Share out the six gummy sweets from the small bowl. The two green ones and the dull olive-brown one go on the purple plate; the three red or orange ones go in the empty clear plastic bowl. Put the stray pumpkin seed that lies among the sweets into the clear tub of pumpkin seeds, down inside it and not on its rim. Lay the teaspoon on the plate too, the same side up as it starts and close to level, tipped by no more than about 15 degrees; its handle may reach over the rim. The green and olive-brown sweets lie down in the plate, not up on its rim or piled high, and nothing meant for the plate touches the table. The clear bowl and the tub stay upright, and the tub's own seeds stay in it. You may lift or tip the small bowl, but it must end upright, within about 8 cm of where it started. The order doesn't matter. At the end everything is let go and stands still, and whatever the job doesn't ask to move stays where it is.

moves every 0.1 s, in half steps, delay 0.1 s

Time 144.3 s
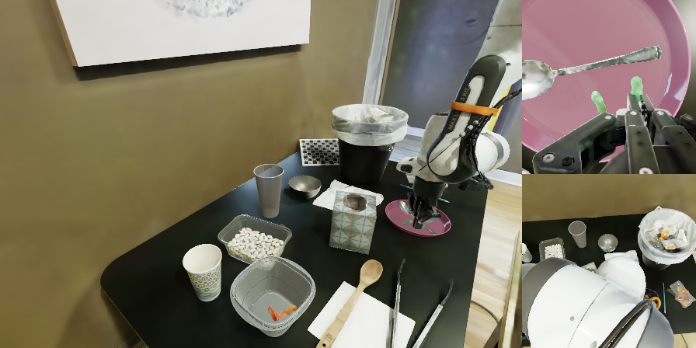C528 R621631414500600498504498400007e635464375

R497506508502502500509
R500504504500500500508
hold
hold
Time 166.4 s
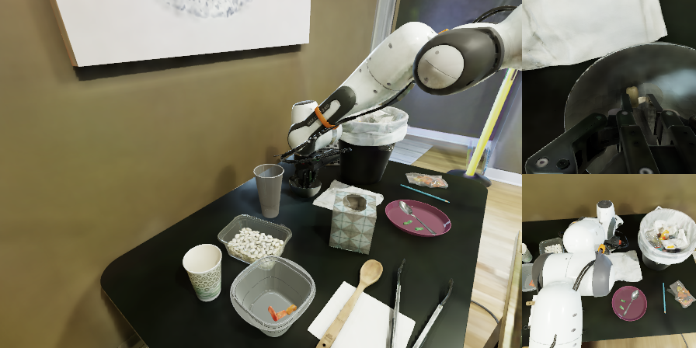C528 R543634470504600501420504441020e599508385

R496502477495496508500
R498502478495496506500
R498502478498496504500
R500500480498496504500
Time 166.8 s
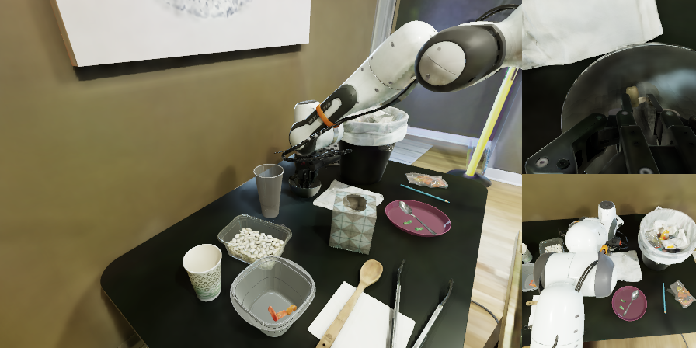C528 R542634470501600501420501441020e600507386

R502500482
R503500488
R505498494
R504498500
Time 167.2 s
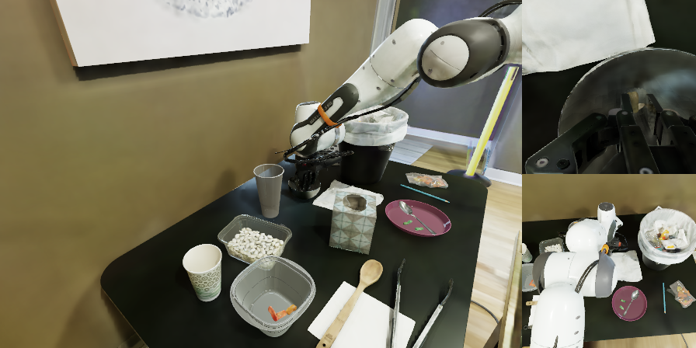C528 R542634467499600500420499439020e600505386

hold
hold
hold
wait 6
R500498502500500500480
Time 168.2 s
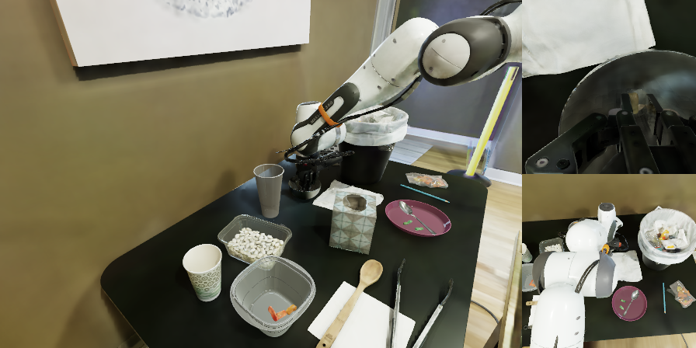C528 R542634467499600499421499439020e600505386

R500498502500500500480
R500498502500500500483
R498498502500500500491
R498498502500500500491
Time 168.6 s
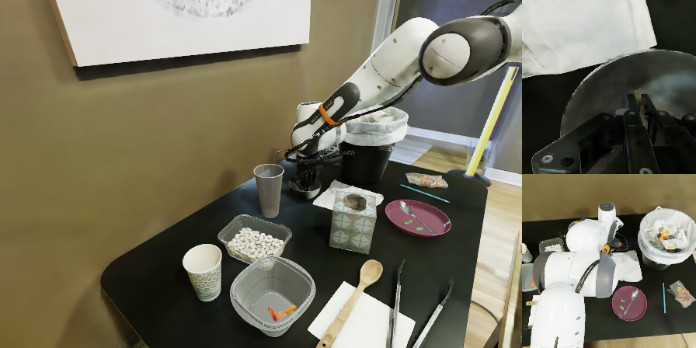C528 R542634467499600499420499439009e601505386

R498498502500500500491
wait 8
R500492498
R500482498
R500450498
R502420496
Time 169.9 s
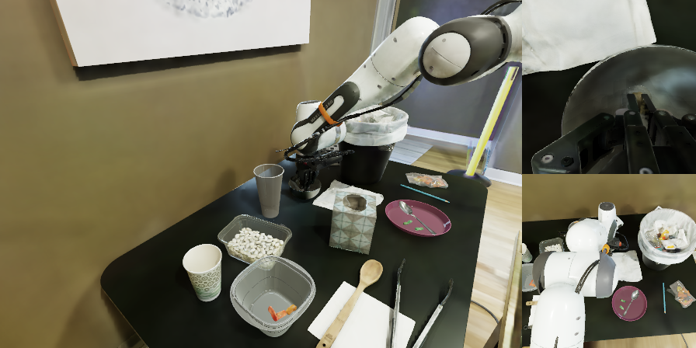C528 R542633468499600500420499439009e601504386

R507402493
R512396485
R518416480
R521440476
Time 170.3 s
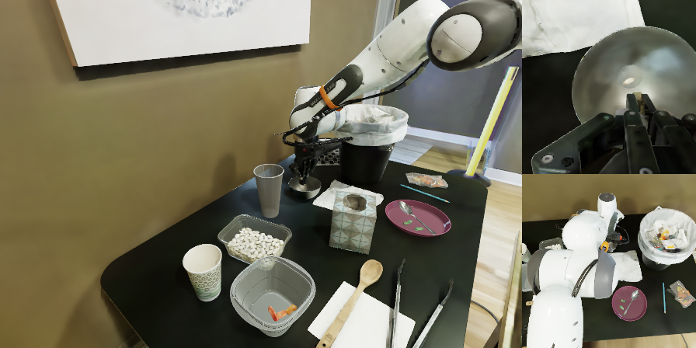C528 R540620469498600500420499440009e602498384

R521470476
R520490478
R518500482
R516502486
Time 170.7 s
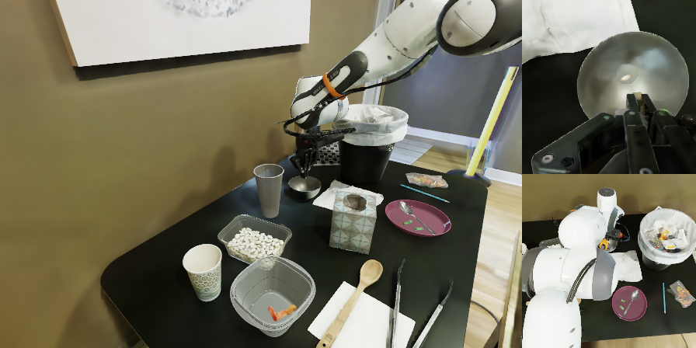C528 R541615468499600499420498440009e603493382

R511500487
R511498489
R509496493
R506496497
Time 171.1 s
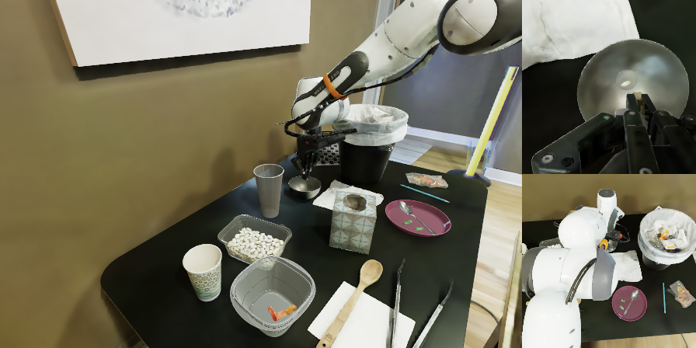C528 R542615467499600499420498440009e604492382

R504498500
hold
R500502504
R498504504
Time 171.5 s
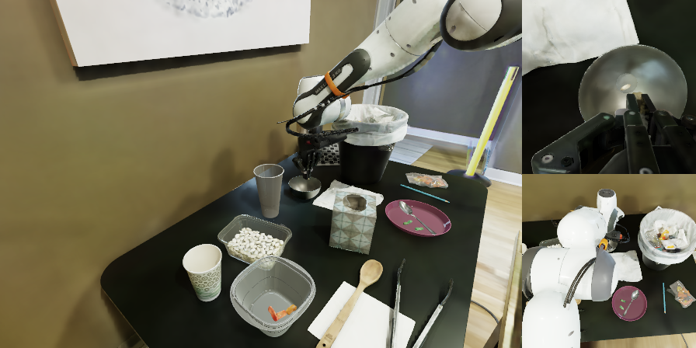C528 R543614466499600498420499440009e604491382

R498502504
R498502504
R500502504
hold
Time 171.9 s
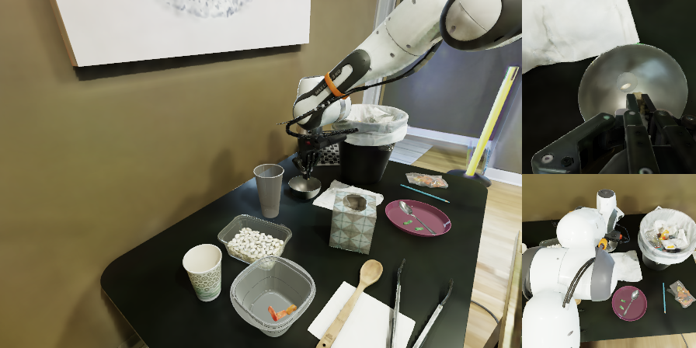C528 R543614466499600499420499439009e604490381

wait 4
R502490500
R506476497
R538460482500496500491
R572444465500492500491
R619442438498488500491
R656446416498486500491
R679456400498484500491
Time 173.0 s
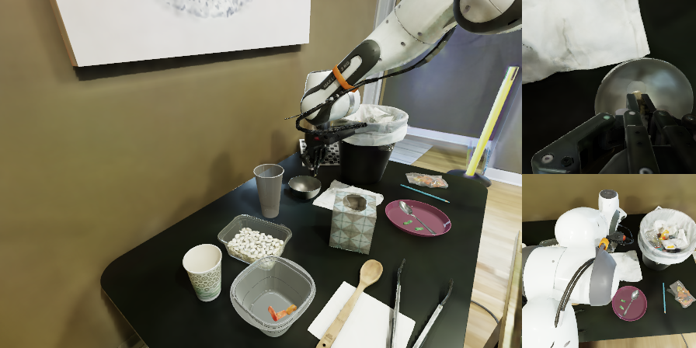C528 R554609464500600500423500436009e609481378

R689466389498482502491
R689476381498482502491
R685484381498482502491
R679496382500482502491
